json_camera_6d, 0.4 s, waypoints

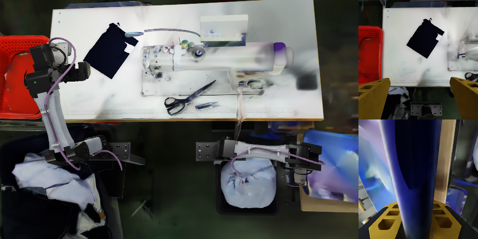R 632 221 1553, 67 17 73, -74 2 67, 19. L -391 -186 1152, 7 -31 95, 100 -2 -8, 93. Camera 1679, -9 -19 -98
{"right": {"position": [0.632, 0.221, 1.553], "rotation": [-0.097, 0.986, -0.135, -0.739, 0.019, 0.674], "gripper": 0.019}, "left": {"position": [-0.391, -0.186, 1.152], "rotation": [-0.048, -0.951, -0.306, 0.996, -0.024, -0.083], "gripper": 0.093}}

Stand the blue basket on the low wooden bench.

{"right": {"position": [0.630, 0.239, 1.567], "rotation": [-0.178, 0.962, -0.208, -0.707, 0.022, 0.707], "gripper": 0.007}, "left": {"position": [-0.391, -0.186, 1.152], "rotation": [-0.048, -0.951, -0.306, 0.996, -0.024, -0.083], "gripper": 0.093}}
